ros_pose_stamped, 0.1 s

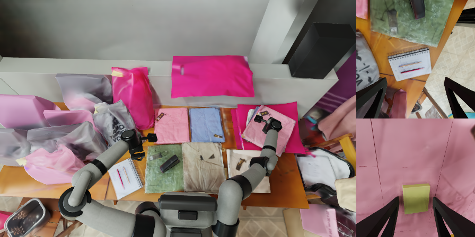R 552 -528 90, 20 -13 -97, 83 -50 24, 50. L 276 252 289, -12 -5 -99, -93 -34 13, 87. Camera -100 22 1246, 52 3 -85, 5 -100 -1
right_pose: {position: {x: 0.5524, y: -0.5283, z: 0.0901}, orientation: {x: 0.865, y: 0.487, z: 0.058, w: 0.105}}
right_gripper: {position: 0.0504}
left_pose: {position: {x: 0.2765, y: 0.2525, z: 0.2888}, orientation: {x: 0.819, y: -0.570, z: -0.037, w: 0.054}}
left_gripper: {position: 0.0865}

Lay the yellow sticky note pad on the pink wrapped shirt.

right_pose: {position: {x: 0.5545, y: -0.5286, z: 0.0925}, orientation: {x: 0.866, y: 0.484, z: 0.064, w: 0.108}}
right_gripper: {position: 0.0517}
left_pose: {position: {x: 0.2767, y: 0.2526, z: 0.2888}, orientation: {x: 0.820, y: -0.569, z: -0.037, w: 0.055}}
left_gripper: {position: 0.0876}
